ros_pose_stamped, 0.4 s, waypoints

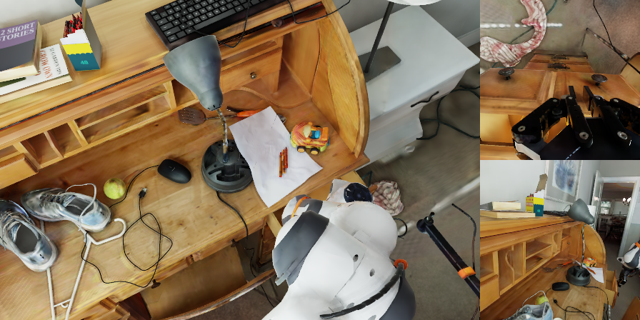R 373 -449 89, 16 -1 -99, -20 98 -4, 20. Camera 32 -61 1311, 46 -16 -87, -33 -94 0
pose: {position: {x: 0.3729, y: -0.4489, z: 0.0891}, orientation: {x: -0.101, y: 0.991, z: -0.012, w: 0.081}}
gripper: {position: 0.0201}

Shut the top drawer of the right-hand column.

pose: {position: {x: 0.4417, y: -0.4533, z: 0.0845}, orientation: {x: -0.084, y: 0.987, z: -0.031, w: 0.130}}
gripper: {position: 0.0202}
